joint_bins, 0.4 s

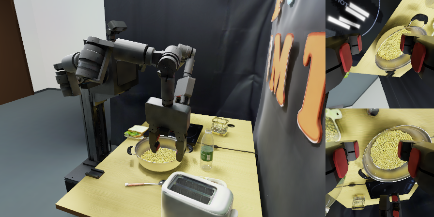R joints 11 64 146 42 138 -82 -80, 488 -360 130, -10 31 -95, -99 5 12, 106. L joints -157 -116 131 -55 -51 97 -96, 439 -71 141, -9 -45 -89, 55 -77 33, 106. Camera 750 -1147 652, -32 88 -34, 94 34 0

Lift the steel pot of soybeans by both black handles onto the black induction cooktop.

123 133 125 112 145 130 186 255 159 130 145 95 110 109 57 255
